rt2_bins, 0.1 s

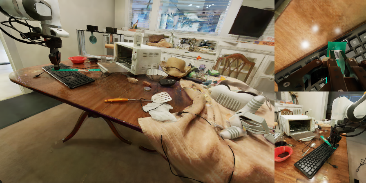R 484 89 70, -7 3 -100, 69 72 -2, 12. Camera 110 -599 294, 81 37 -45, 46 -88 9

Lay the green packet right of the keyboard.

0 125 104 128 128 128 144 255
